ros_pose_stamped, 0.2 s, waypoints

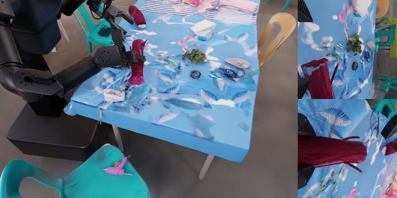R 438 12 105, 8 71 -70, 95 17 27, 59. L 373 228 155, 81 -13 -57, -15 -99 2, 108. Camera 653 -825 817, -12 63 -76, 99 16 -2
right_pose: {position: {x: 0.4375, y: 0.0119, z: 0.1048}, orientation: {x: -0.552, y: -0.740, z: -0.331, w: 0.195}}
right_gripper: {position: 0.0589}
left_pose: {position: {x: 0.3729, y: 0.2284, z: 0.1551}, orientation: {x: 0.884, y: -0.063, z: 0.461, w: 0.043}}
left_gripper: {position: 0.1078}

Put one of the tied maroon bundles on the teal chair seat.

right_pose: {position: {x: 0.4384, y: 0.0119, z: 0.1069}, orientation: {x: -0.551, y: -0.740, z: -0.332, w: 0.195}}
right_gripper: {position: 0.0180}
